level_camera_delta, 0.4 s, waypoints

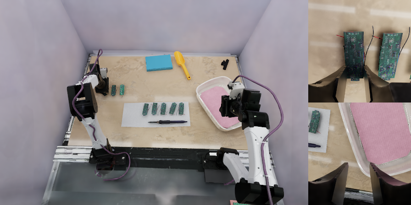R 339 765 376, -10 72 69, 99 0 14, 39. L -346 957 600, -3 92 39, 100 1 5, 28. Camera 977, -2 88 48, 100 2 0

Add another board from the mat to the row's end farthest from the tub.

R500500500500500500501 L500495503503500499486
